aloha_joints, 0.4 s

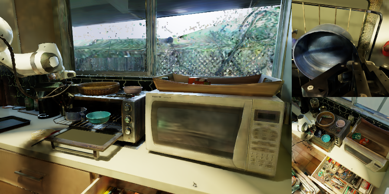R joints 9 11 12 -102 -9 125 12, 634 214 194, 21 -1 -98, -22 97 -6, 4. Camera 25 -605 436, 86 48 -19, 48 -88 -1
[0.160, 0.194, 0.208, -1.782, -0.163, 2.187, 0.204, 0.04]

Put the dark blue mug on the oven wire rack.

[0.158, 0.198, 0.210, -1.779, -0.163, 2.187, 0.204, 0.29]
